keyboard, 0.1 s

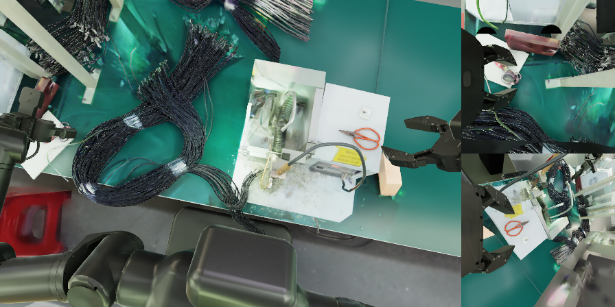R 415 737 193, -43 80 42, 70 0 72, 90. L -560 953 275, -7 96 29, 94 15 -29, 67. Camera 992, 0 98 20, 100 0 0

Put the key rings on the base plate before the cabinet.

R> x1 L> x2
